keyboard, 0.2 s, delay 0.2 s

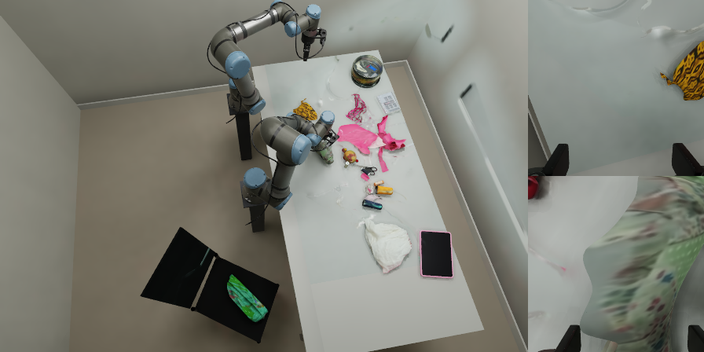R 328 1827 982, 0 100 0, -72 0 -69, 87. L 240 1568 1430, -1 100 0, -11 0 -99, 88. Camera 1866, 0 92 39, 100 0 0

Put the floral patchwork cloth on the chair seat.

R> w1 x58
